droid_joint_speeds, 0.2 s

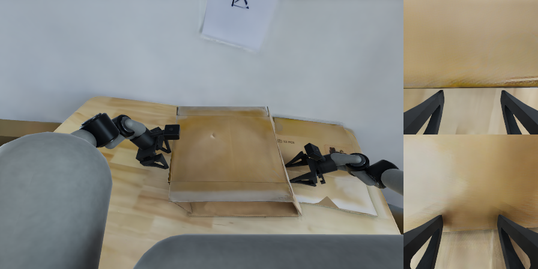R joints -20 50 -36 -58 23 -38 -72, 450 -259 37, 5 83 -56, 100 -5 1, 60. L joints -7 62 -18 -124 -3 22 -70, 451 168 115, -1 -50 -86, -100 1 0, 59. Torso joints 661. Base. Camera 66 62 632, 69 -1 -72, 0 -100 1

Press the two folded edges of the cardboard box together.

[0.07, -0.13, 0.16, 0.15, 0.05, -0.14, -0.21, 0.33, 0.10, 0.11, 0.09, -0.03, 0.15, -0.04, 0.06, 0.34, 0.000, 0.000, 0.000, 0.00]
